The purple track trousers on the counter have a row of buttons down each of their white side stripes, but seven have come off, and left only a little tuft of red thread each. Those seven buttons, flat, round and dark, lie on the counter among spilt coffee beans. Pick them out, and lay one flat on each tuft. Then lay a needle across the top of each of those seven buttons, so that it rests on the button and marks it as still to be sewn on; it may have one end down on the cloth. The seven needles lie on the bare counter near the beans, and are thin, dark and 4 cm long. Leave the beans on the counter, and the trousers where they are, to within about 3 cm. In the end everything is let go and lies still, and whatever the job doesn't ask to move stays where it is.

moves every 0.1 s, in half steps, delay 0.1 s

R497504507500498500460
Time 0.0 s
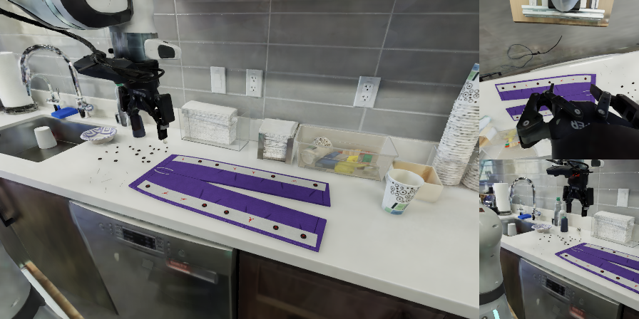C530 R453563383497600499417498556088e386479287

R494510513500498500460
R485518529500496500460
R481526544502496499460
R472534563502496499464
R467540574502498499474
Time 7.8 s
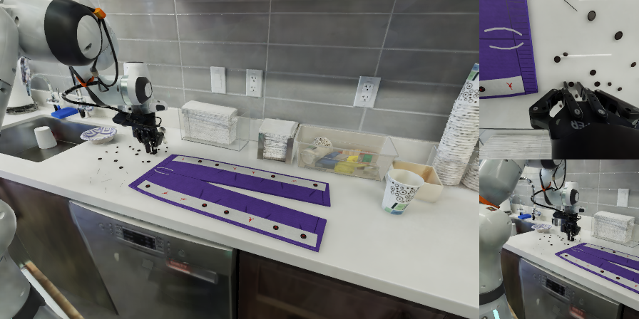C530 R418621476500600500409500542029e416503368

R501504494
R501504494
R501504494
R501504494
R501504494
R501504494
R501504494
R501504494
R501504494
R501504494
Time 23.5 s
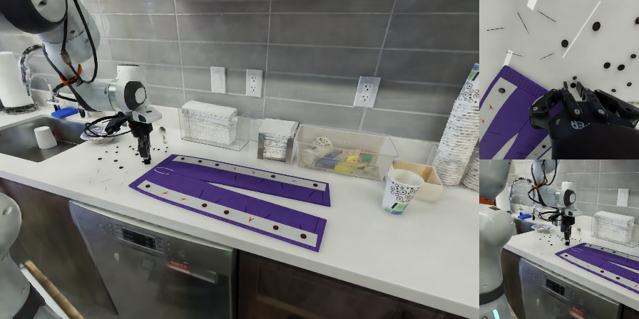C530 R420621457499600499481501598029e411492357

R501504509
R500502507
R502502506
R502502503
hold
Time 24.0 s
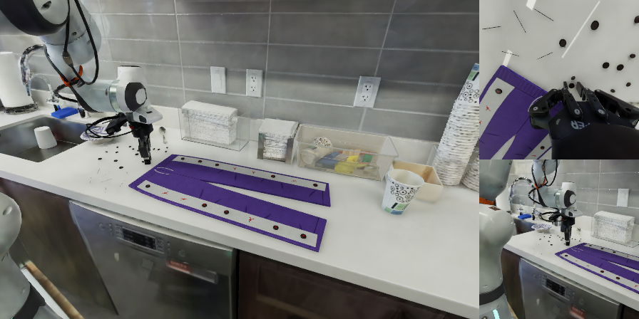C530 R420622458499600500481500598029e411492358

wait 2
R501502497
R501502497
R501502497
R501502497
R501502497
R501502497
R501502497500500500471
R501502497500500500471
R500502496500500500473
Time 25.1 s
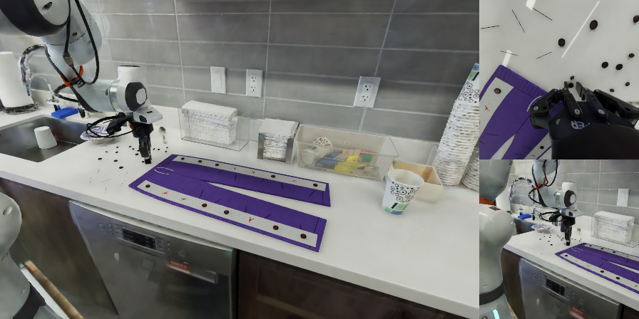C530 R420621459499600500481500598015e411493358

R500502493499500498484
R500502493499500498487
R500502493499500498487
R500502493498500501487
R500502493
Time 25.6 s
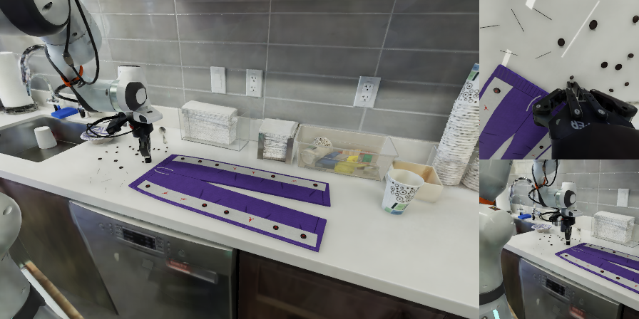C530 R420621459500600500481500598013e411492358

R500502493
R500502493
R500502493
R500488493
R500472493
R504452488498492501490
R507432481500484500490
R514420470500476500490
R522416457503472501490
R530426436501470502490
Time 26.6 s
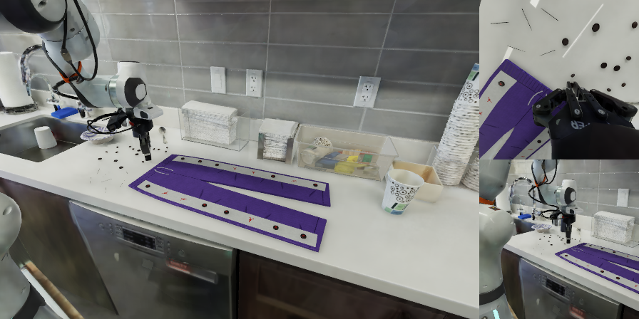C530 R421616458500600499471501596013e411490355

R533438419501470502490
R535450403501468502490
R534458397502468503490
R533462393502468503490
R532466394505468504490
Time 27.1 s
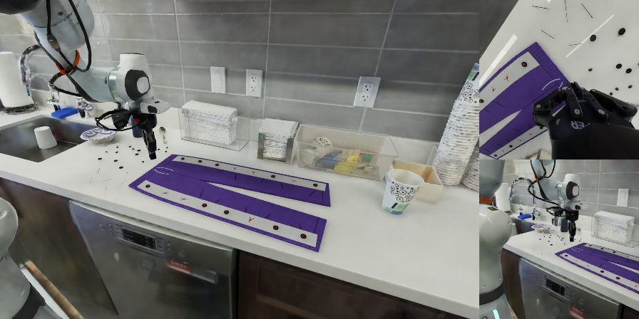C530 R430611445501600496453504588013e411485346

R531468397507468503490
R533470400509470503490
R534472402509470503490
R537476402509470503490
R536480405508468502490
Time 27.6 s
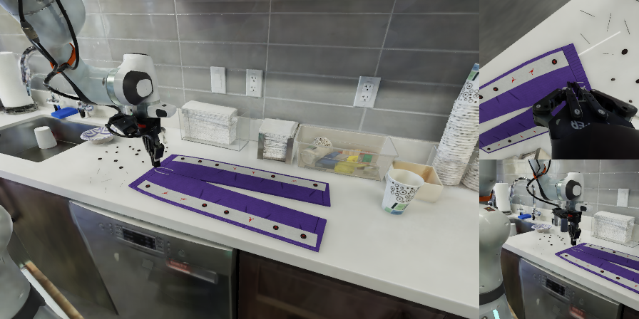C530 R438610429500600495436504577013e411480335

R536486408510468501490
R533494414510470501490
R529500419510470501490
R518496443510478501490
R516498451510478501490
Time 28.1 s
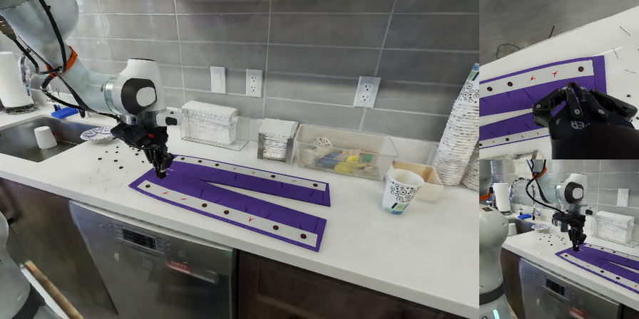C530 R445613414500600495422503562013e410477328

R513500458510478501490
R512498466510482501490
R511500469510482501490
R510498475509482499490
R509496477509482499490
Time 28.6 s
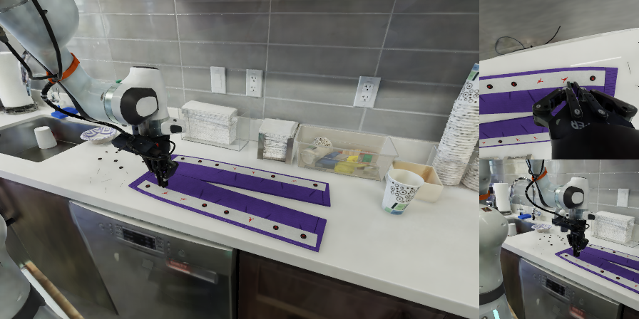C530 R447616409500600496415502553013e410477327

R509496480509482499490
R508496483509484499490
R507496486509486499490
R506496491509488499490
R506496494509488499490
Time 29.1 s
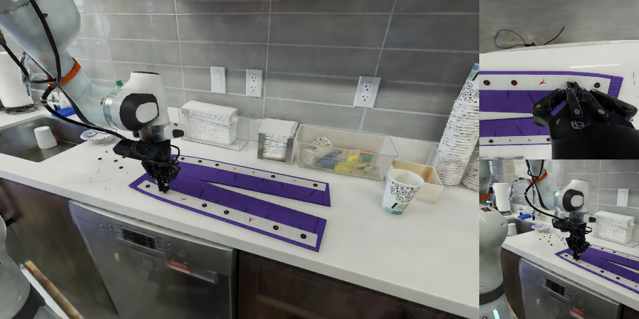C530 R448619406500600496410501544013e410477327

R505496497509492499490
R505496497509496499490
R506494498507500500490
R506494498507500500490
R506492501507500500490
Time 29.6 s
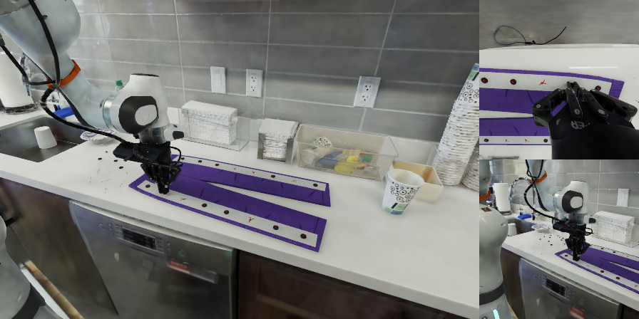C530 R448619405500600496409501540013e410477326

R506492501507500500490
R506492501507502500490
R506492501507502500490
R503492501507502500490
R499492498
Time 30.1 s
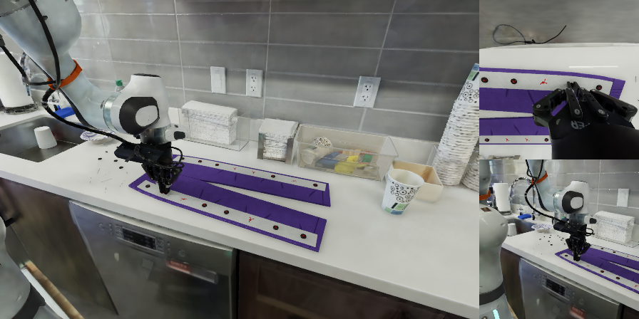C530 R449619406500600498409500541013e410477326

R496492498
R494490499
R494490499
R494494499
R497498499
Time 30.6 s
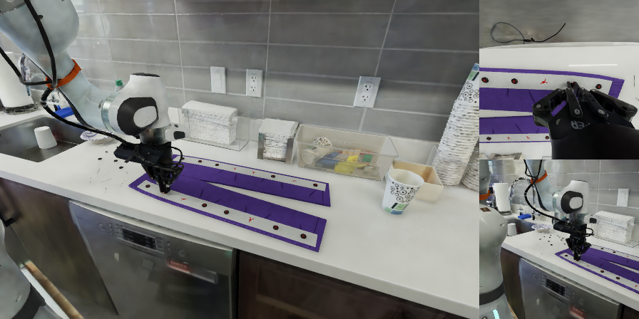C530 R448618405500600500409500541013e410477325

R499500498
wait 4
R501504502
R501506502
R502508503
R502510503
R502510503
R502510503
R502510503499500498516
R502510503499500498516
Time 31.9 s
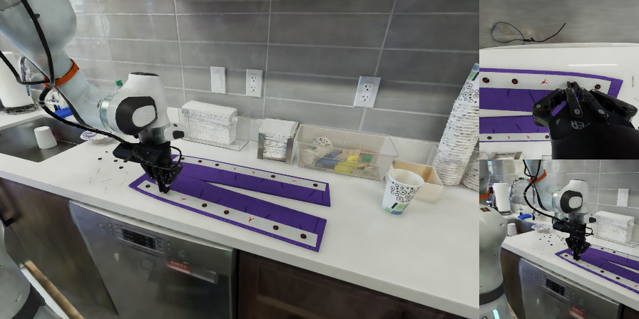C530 R448618405500600500409500541013e410476325

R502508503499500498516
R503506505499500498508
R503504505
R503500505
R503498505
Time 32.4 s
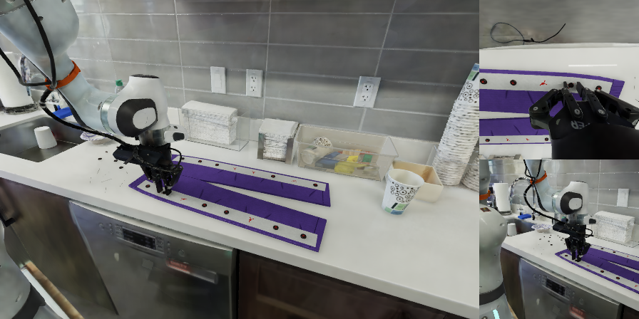C530 R448620405500600500409500541029e410477326

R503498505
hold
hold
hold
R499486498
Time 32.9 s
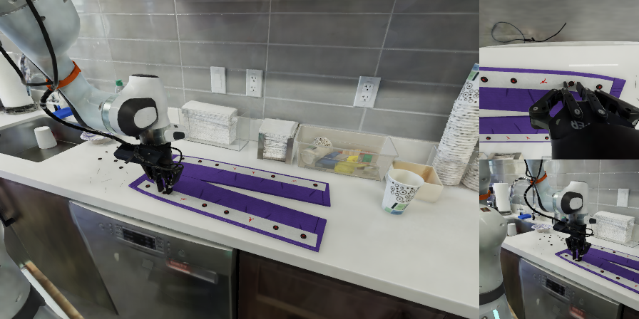C530 R449619406501600500409501541029e410477326

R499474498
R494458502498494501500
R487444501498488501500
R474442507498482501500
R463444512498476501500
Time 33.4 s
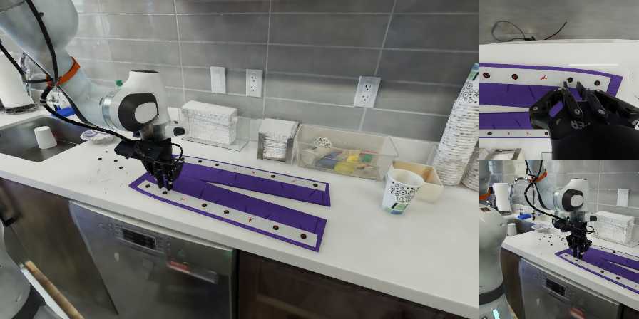C530 R449615408501600500408501539029e409476325

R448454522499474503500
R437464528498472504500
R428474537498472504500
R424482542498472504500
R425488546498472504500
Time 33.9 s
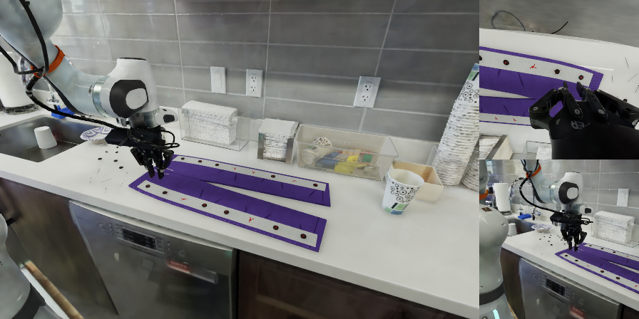C530 R439610416502600501404501526029e407476324

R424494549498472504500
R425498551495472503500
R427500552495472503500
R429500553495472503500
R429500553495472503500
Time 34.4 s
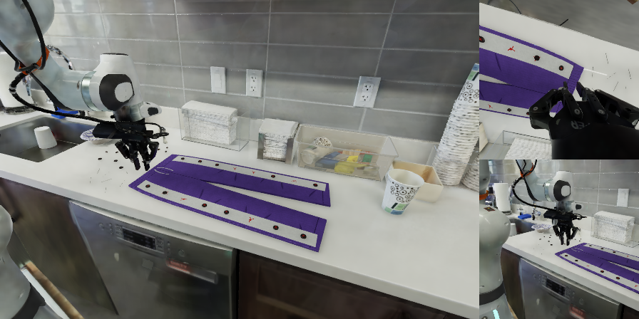C530 R425609426501600502401501513029e406477328

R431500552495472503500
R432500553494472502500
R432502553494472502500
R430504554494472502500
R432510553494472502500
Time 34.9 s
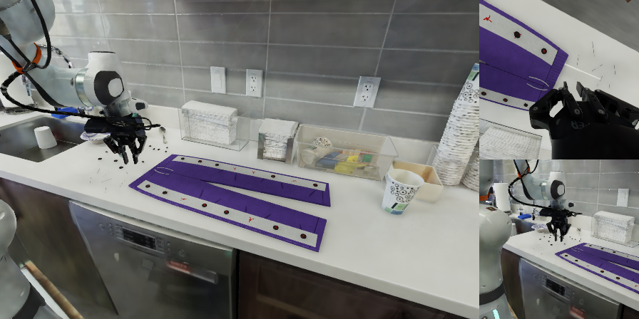C530 R412609437501600502400501499029e406479336

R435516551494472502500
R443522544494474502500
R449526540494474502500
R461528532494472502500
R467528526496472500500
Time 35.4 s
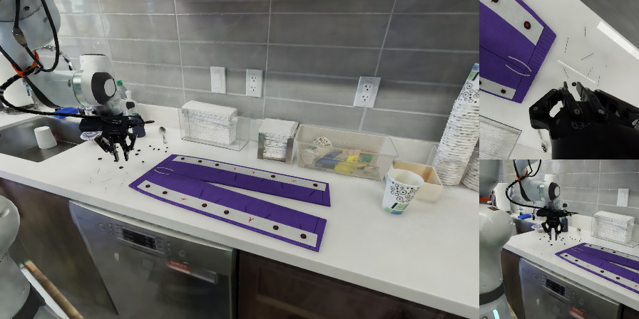C530 R400613446501600501401501484029e406483344

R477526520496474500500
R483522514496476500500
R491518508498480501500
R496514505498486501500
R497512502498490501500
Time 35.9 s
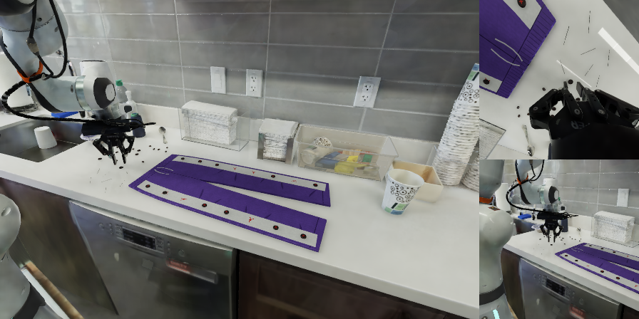C530 R398617448501600500403500476029e406486349

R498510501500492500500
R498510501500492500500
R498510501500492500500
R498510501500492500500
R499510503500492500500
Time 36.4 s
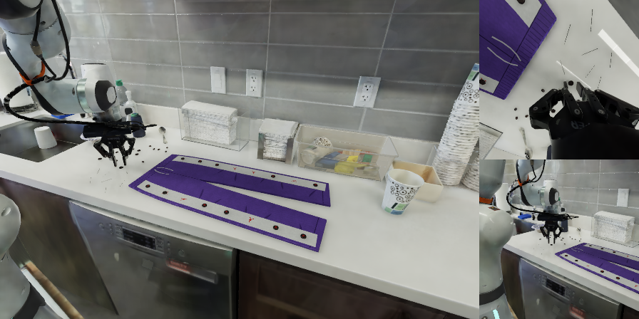C530 R398619448501600499403500475029e407487351

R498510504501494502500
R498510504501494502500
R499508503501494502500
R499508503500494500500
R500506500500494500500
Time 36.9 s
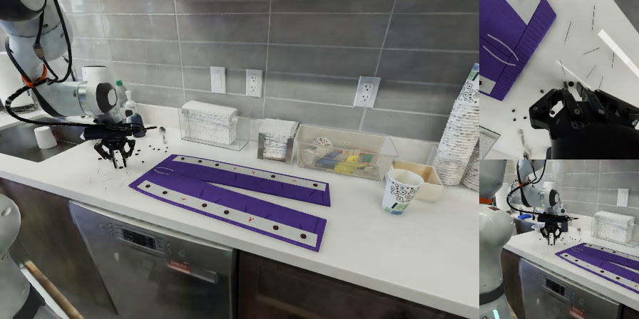C530 R397621448500600499403500475029e407487351

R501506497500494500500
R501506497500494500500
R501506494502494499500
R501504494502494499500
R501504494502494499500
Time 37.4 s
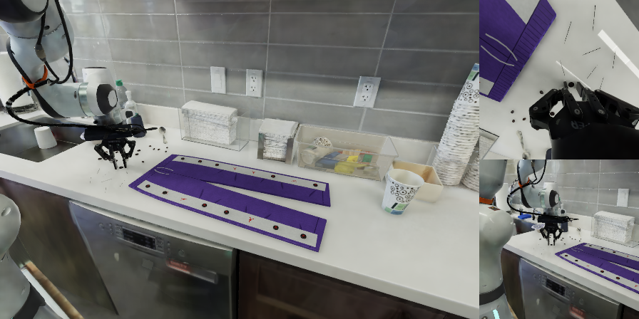C530 R397621448500600499403500475029e407488352

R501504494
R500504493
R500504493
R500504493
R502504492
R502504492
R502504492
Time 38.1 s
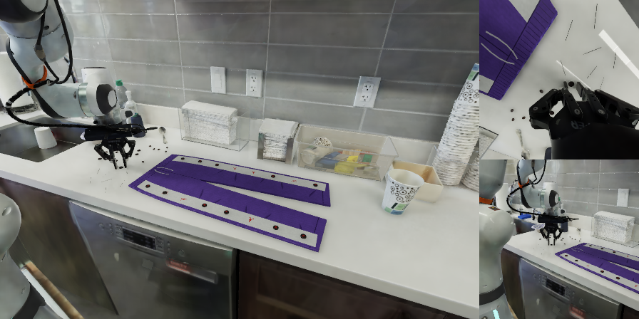C530 R397621448501600500404501473029e407488352

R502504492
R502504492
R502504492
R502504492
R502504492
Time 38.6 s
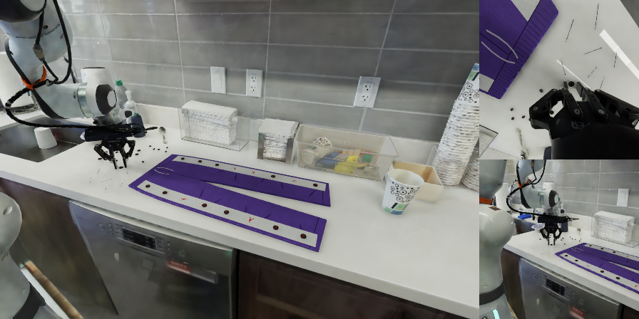C530 R397621448501600500404501472029e407487352

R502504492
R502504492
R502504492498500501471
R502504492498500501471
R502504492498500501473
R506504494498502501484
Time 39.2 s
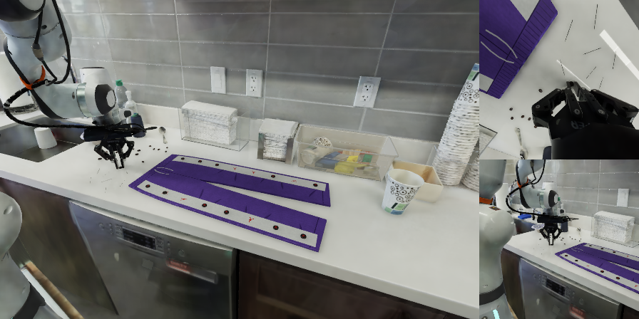C530 R396621448501600501404501472013e406487351

R506504494498502501487
R506504494498502501487
R506504494498502501487
R506504494
R506504494
R506504494
R506504494
R506488494
R506472494
R512452490498506501490
R516434487498510501490
R525422479498516501490
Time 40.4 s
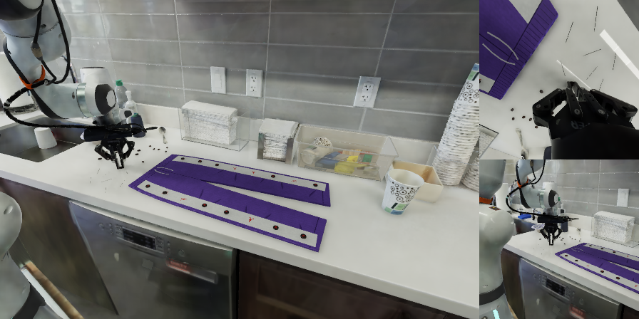C530 R398620447501600501404501473013e406486350

R534420471498518501490
R548430457498520501490
R559440448497522502490
R568452439497522502490
R570460436497520502490
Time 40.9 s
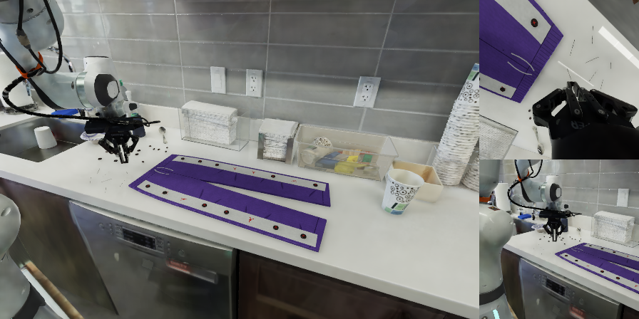C530 R407612442501600500401501484013e406482342

R572464434498520501490
R572466434499520503490
R570468436501520502490
R570470438501518502490
R570472443503518501490
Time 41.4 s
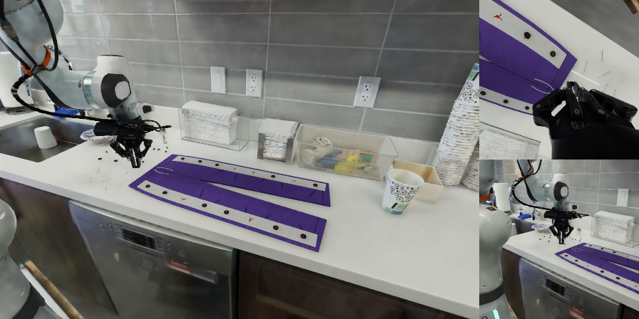C530 R422611430501600498400501496013e407479334

R571474444504518502490
R571476447504518502490
R573476448504520502490
R572476449506520501490
R573476451506520501490
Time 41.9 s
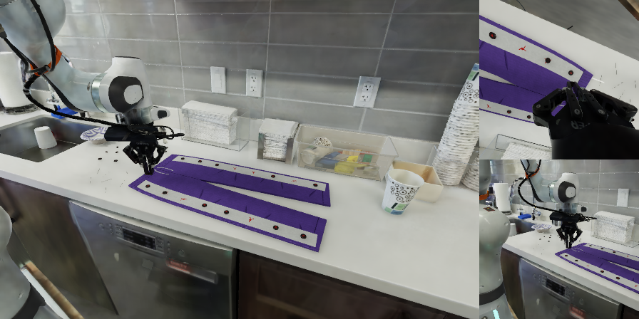C530 R436611418500600497400501508013e408477327

R573478451504518500490
R573478451504518500490
R572484453504518500490
R571488454504518500490
R568496458504518500490
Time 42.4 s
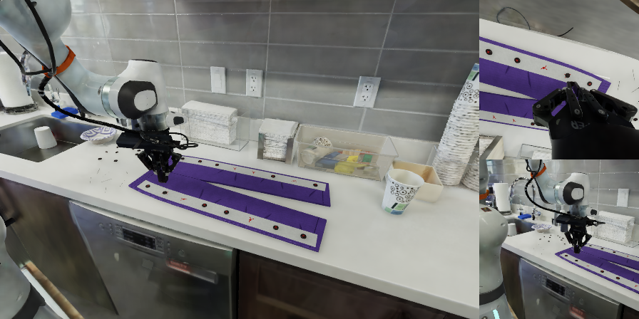C530 R451612406500600498402501521013e409476323

R562500463504518500490
R545496478504512500490
R538498485504512500490
R534500490504512500490
R532502494504512500490
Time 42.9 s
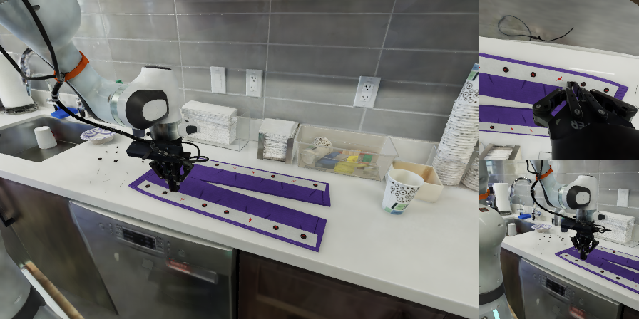C530 R459614400500600498404500528013e410476322

R530504495503514501490
R528504499503514501490
R524504504503514501490
R520502509502512499490
R518502510502514499490
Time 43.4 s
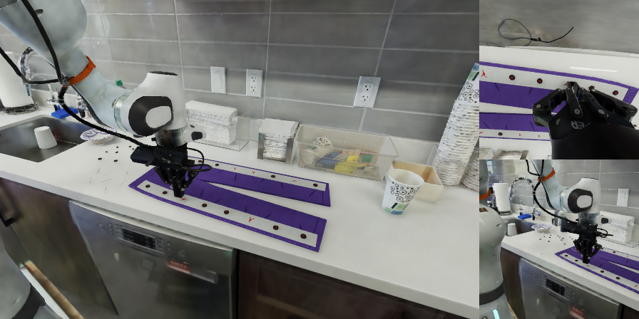C530 R462617397500600499405500533013e411476322

R516504511502516499490
R516500511502514499490
R515500512502514499490
R514500515502514499490
R513498516502512499490
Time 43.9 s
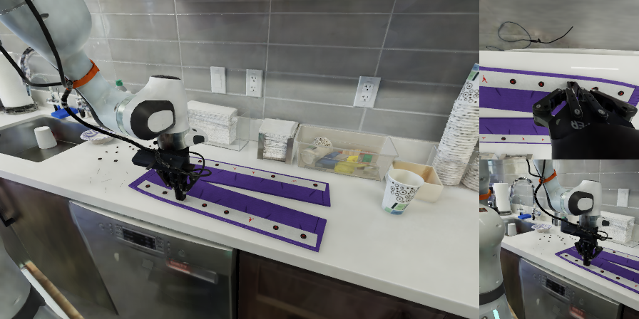C530 R463619396500600498407500537013e413477324

R511498514502510499490
R511496514502508499490
R511494514502508499490
R511492514502508499490
R511490517502508499490
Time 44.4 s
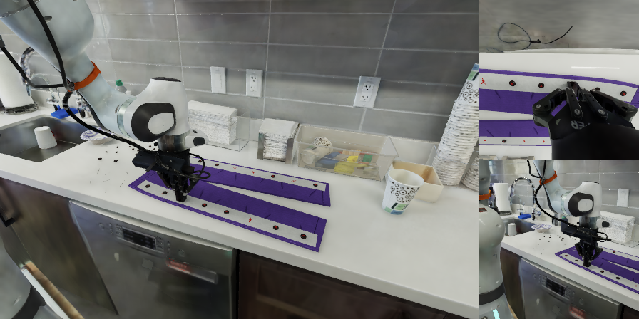C530 R463620396500600498408500538013e413477324

R511490517502506499490
R511490517502506499490
R510490515
R507492515
R502496511
R499498506
